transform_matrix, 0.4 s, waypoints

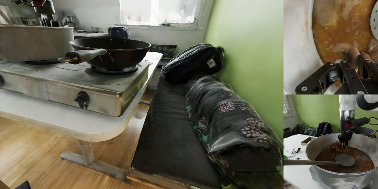R 513 273 212, 1 -2 -100, -6 100 -2, 20. Camera 259 -478 287, 71 50 -50, 60 -80 5
matrix: -0.998 -0.058 0.010 0.513 -0.058 0.998 -0.017 0.273 -0.009 -0.018 -1.000 0.212; gripper: 0.020

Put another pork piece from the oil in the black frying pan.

matrix: -0.999 -0.044 -0.006 0.527 -0.043 0.999 -0.012 0.181 0.007 -0.011 -1.000 0.346; gripper: 0.000
